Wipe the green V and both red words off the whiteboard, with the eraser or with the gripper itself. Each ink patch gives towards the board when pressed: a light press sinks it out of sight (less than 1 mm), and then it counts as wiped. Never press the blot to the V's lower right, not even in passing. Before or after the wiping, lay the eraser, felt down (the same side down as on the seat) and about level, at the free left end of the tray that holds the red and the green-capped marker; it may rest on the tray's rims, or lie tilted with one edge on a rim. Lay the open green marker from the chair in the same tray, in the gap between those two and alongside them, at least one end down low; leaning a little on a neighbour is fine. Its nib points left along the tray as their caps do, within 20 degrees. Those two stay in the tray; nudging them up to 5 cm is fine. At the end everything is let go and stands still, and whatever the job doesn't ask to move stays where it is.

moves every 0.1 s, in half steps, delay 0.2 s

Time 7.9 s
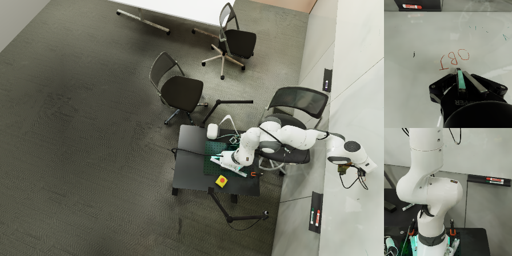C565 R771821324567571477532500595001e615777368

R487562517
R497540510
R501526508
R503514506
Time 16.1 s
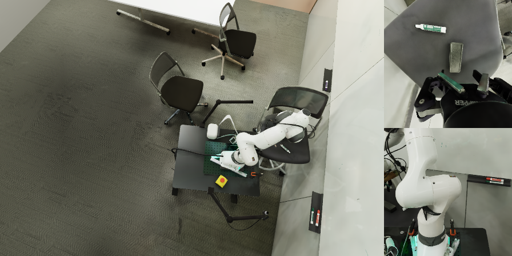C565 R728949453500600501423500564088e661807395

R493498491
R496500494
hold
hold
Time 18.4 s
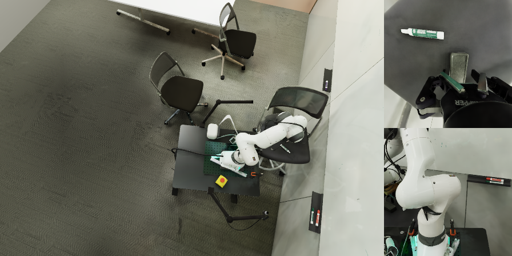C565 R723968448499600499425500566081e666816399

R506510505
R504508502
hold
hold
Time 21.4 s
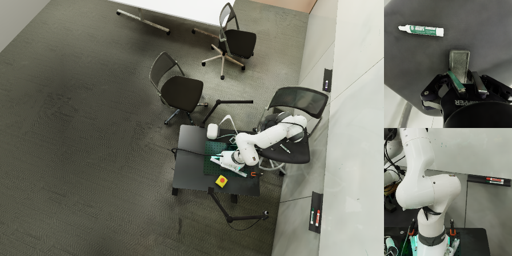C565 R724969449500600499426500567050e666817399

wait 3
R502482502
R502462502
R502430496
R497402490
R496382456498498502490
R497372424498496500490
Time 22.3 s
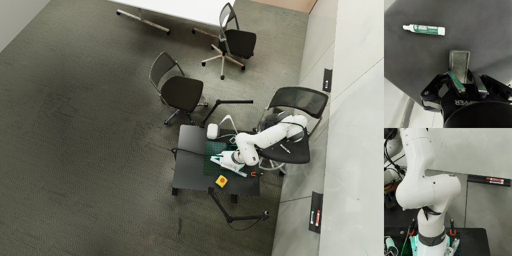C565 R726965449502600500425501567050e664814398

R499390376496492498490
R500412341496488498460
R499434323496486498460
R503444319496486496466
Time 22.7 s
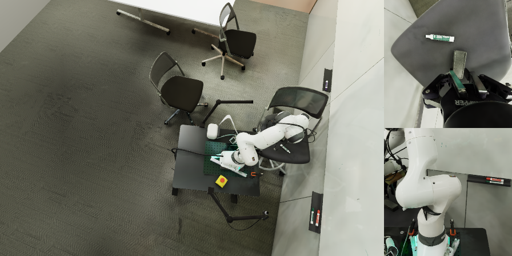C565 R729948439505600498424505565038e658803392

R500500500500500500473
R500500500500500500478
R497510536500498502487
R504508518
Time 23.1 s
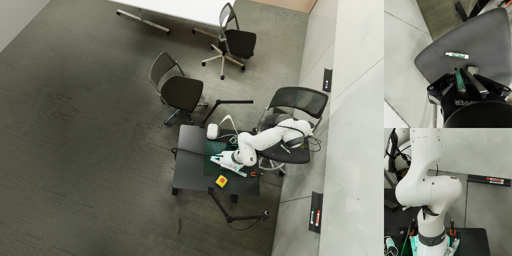C565 R730942418506600495422507563009e652795383

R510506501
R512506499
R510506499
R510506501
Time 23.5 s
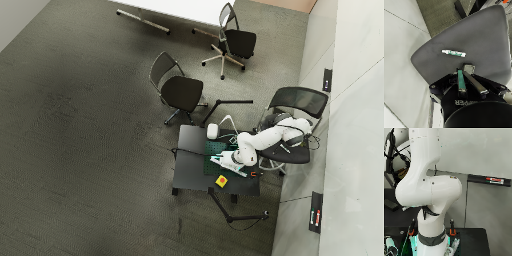C565 R729942422506600495422507562000e652796385

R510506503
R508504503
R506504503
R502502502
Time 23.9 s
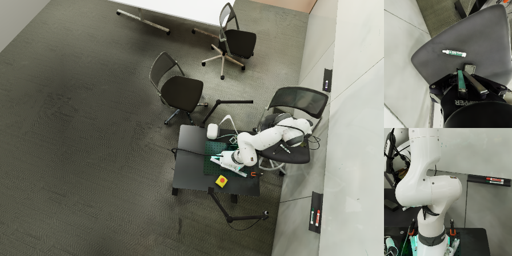C565 R729943421505600495422507562000e653796385

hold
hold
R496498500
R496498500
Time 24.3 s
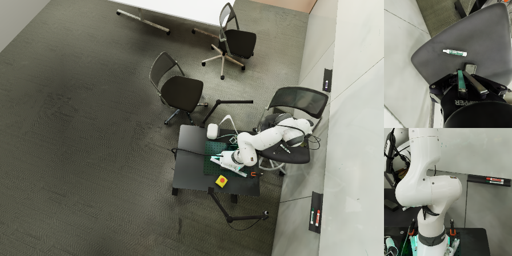C565 R730943422505600495422507562000e654797385

R497500516502502500540
R499504530502504502540
R501510556504506502540
R503516578504508504540
R504524598504510506540
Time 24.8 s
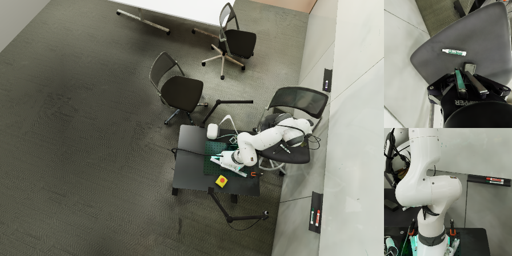C565 R730943423505600496422506563016e654797385

R507528608504512506540
R509530602504512506540
R510528591503512506540
R510524569502512504533
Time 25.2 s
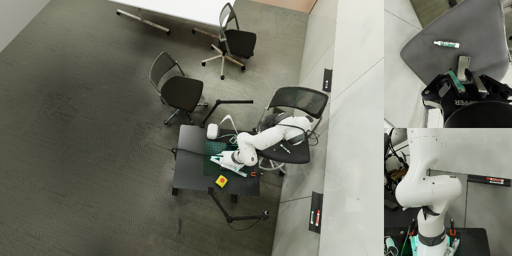C565 R730945436502600499424502565050e657801389

R511518553502510502525
R509512533500508502516
R506508518500506500508
R503506510
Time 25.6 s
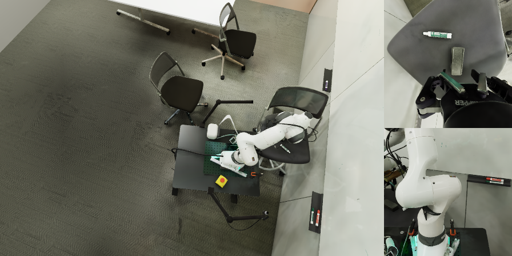C565 R731948446500600500426499568084e660805393

R501504506
R501504506
R501502506
R501502506
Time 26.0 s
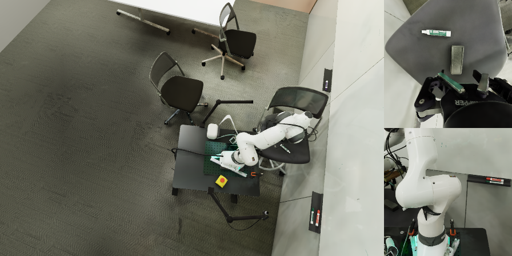C565 R731949447499600501427499568088e661806394

R500502504
hold
hold
R502502496
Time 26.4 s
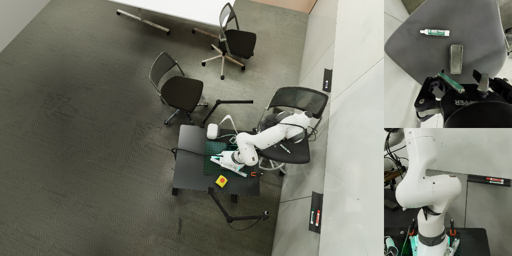C565 R731949448499600501428499569088e661807394

R502500496
R502500496
hold
hold
hold
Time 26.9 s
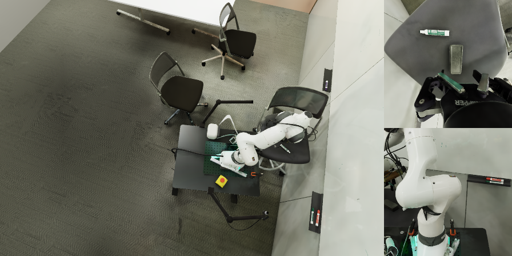C565 R731949448499600500428499570088e661807394

hold
R498518496498498500493
R494538495498498500493
R489568493498498500495
R487590493
R490596497
R494594499
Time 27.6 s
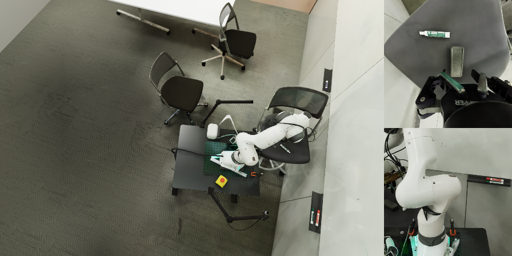C565 R730954446499600499428500569081e662809396

R502578504
R506562505
R506534505
R502512504
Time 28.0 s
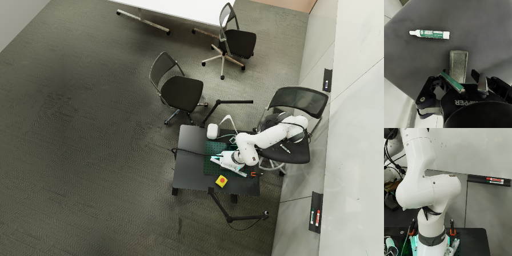C565 R727967445498600498427500569081e666816398

R502500504
R502496504
R502496504
R502496502
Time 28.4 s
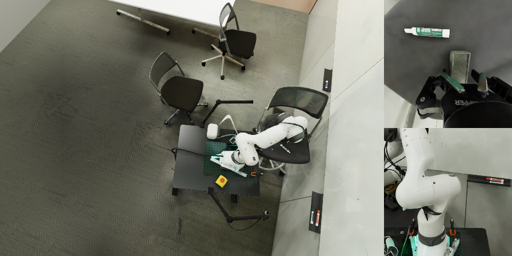C565 R728970445498600499427500569081e667818399

R502496502
hold
hold
hold
R496498498
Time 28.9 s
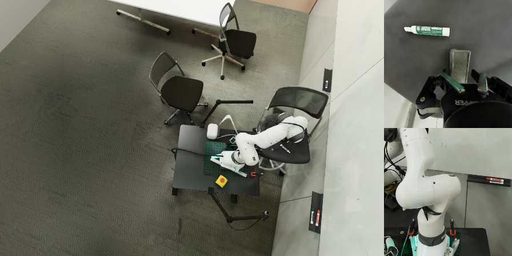C565 R728970446499600499428500569081e667818399

R496500496
R496500496
R496500496
R496498498
R496498498
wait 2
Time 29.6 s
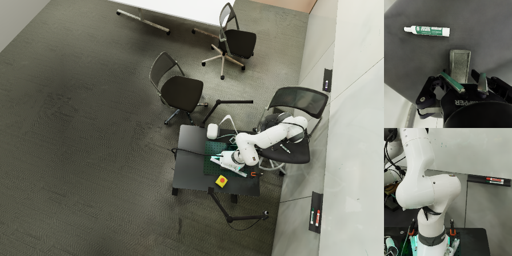C565 R728970446499600499428500569081e667818399

hold
hold
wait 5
R500500500500500500460
R502500500500500500460
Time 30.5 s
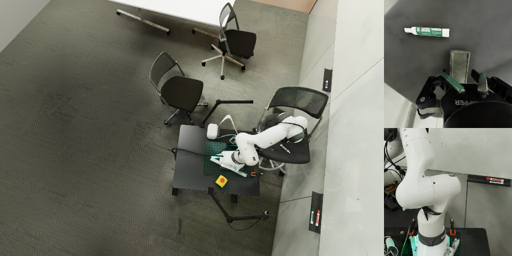C565 R728969446500600499428500569081e667818399

R502500500500500500460
R502500500500500500460
R502500500500500500460
R500500500500500500460
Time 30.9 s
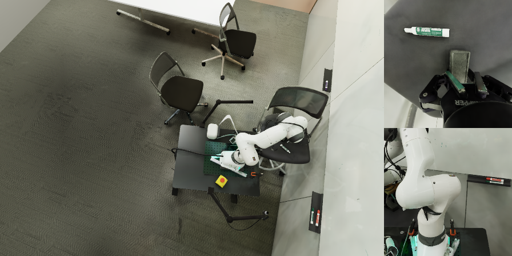C565 R728969446500600499428500569051e667818399

R500502500500500500460
R500502500500500500460
hold
hold
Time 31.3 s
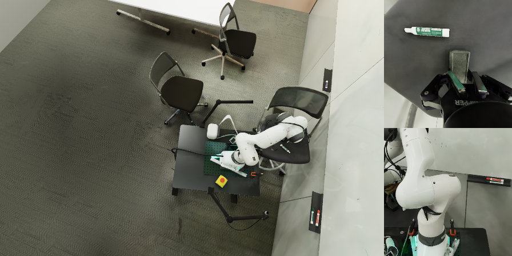C565 R728969446500600499428500569051e667817399

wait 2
R500482500
R500464500
R502432496
R497404492
R495382460498496500490
R492370430496492500490
R494386384496488498490
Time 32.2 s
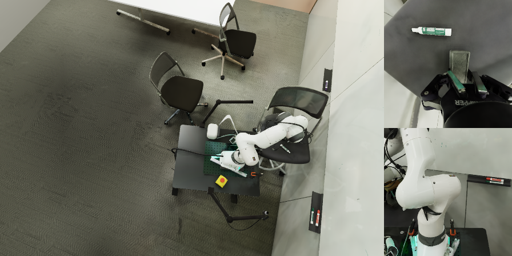C565 R730962445502600500428502569051e664813397

R495406350494486499490
R495426330494484497490
R497440324494482497490
R501444325495480492490
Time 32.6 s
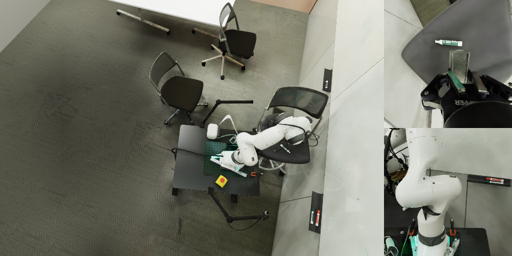C565 R733946426505600497425506566051e657800387

R506446331495480490490
R508444335495480490490
R510444337495480490490
R514442338495478488490
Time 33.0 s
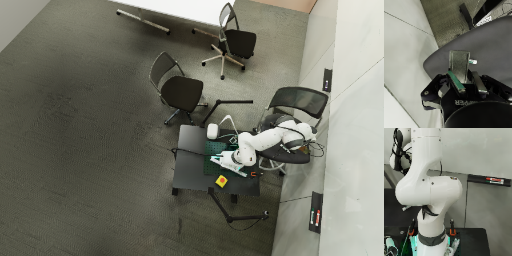C565 R734940402508600494422510561051e651794378

R516442338495478488490
R518442336495478488490
R518444338495480488490
R520444338495480488490
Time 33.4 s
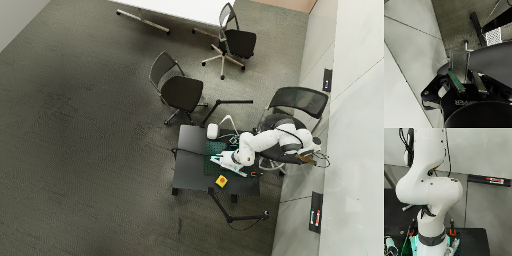C565 R737933376513599492418516555051e645789370

R522446340497480488490
R525446341497480488490
R527446341497480488490
R531446341497480488490
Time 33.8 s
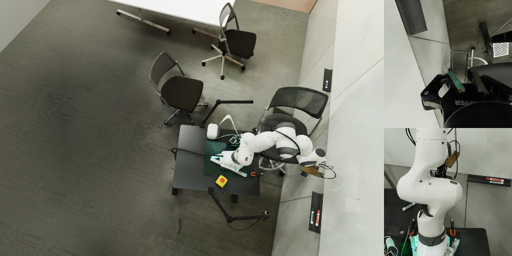C565 R739925349519598490415522547051e640787363

R539444342497480488490
R543446344497480488490
R547448343497480488490
R552462355497482490490
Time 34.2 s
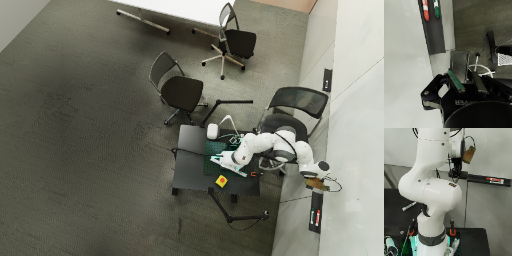C565 R740918323525596488412527540051e637786357

R557478367499484492490
R564522400501486494490
R570558430504488496490
R569584462506490497490
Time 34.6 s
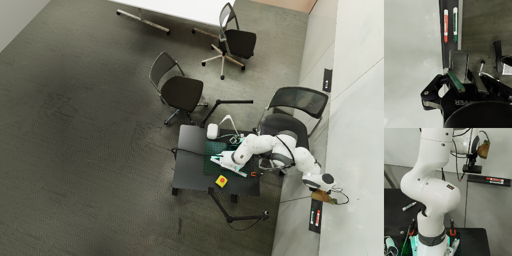C565 R743911300531594486412534533051e637788350

R569592480506494497490
R559580489504494496490
R551564492502496496490
R544550494502496496490
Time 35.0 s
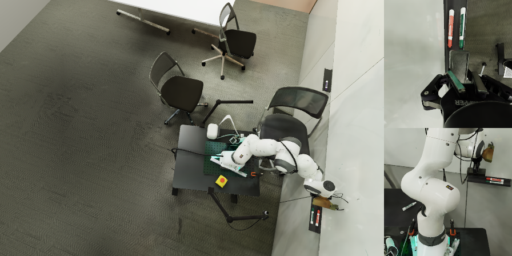C565 R747921293530594488411533531051e643794343

R538542495
R532538493
R530538493
R522526496
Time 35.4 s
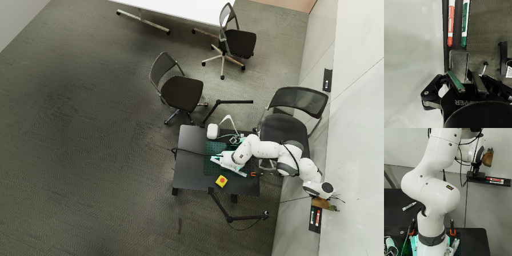C565 R750929293531594489411533531051e647799340

R514514499
R512506499
R512504499
R512504499
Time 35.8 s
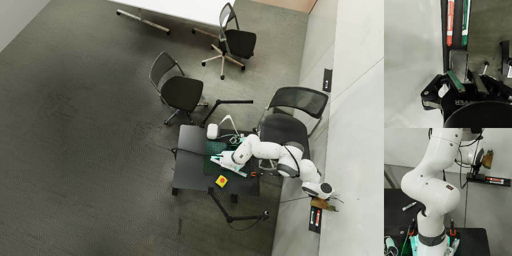C565 R750932293532594489411534532051e649801339

R512504499
R512504499
R512504499
R510504499
R510504497
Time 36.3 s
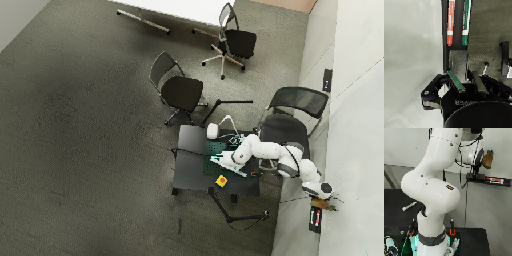C565 R750932294532594489411534531051e649801339

R508502497
R506502497
R504500498
hold
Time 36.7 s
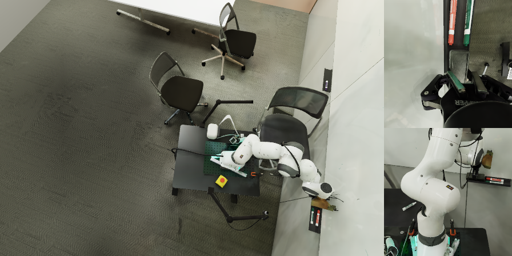C565 R751932293532594489411534529050e649802339

hold
hold
hold
hold
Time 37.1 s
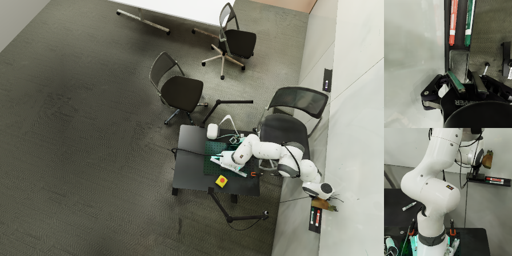C565 R752932293533594489411534530050e650802339

R498500502500500500514
R498500502500500500513
R498500502500500500513
R498500502500500500506
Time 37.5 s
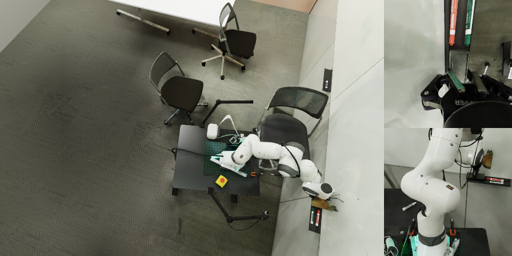C565 R752932293533594489411534530054e650802339

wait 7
R492484503
R486468505
R475446508
R463428513
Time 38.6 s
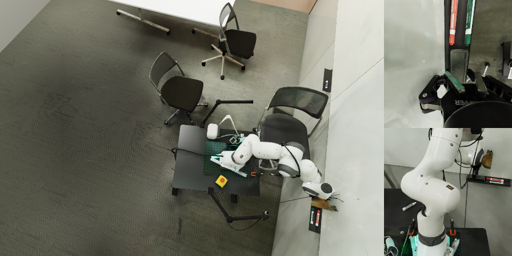C565 R752932293533594489411535530063e649802339

R445412533502506502500
R430404552504512504500
R426428593509532507500
R428456625515552509500
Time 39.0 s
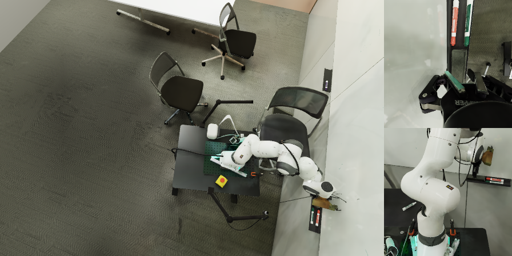C565 R750924294534593488412537531063e646797342

R436486648515564509500
R443506655515570509500
R445514649515572507500
R448516641515574507500
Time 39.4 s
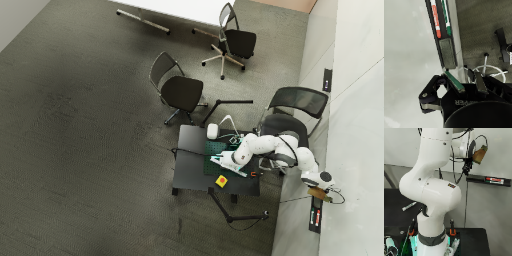C565 R744918311530594487421533552063e640789353

R449512633513576507500
R451510629513576507500
R453510628513576507500
R455510628513576507500
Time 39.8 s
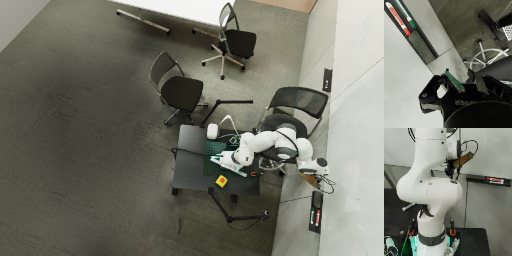C565 R740923334523596486445525579063e640787363

R455510626511576507500
R456510624511576507500
R458510624511574507500
R460510624511574507500
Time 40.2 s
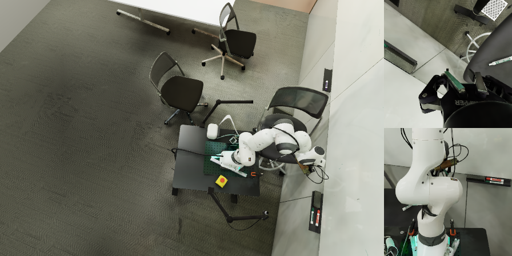C565 R735926356515598487477516596063e639786370

R461512626511576507500
R461514630513576509500
R463518634513576509500
R465522633513576509500
